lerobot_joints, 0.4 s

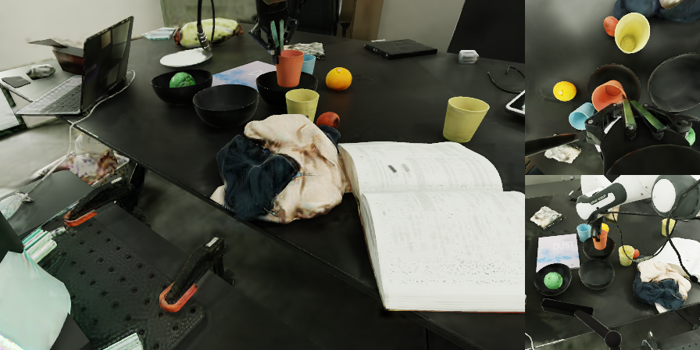R joints 8 47 13 -80 -19 130 -39, 719 214 131, 9 -6 -99, -91 39 -11, 4. Camera 53 -317 378, 60 54 -59, 65 -76 -2
{"j1.pos": 8.2, "j2.pos": 47.5, "j3.pos": 12.6, "j4.pos": -79.8, "j5.pos": -18.6, "j6.pos": 130.1, "j7.pos": -38.9, "grip.pos": 4}

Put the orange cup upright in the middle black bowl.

{"j1.pos": 8.5, "j2.pos": 53.4, "j3.pos": 12.6, "j4.pos": -77.1, "j5.pos": -20.1, "j6.pos": 134.2, "j7.pos": -39.9, "grip.pos": 0}
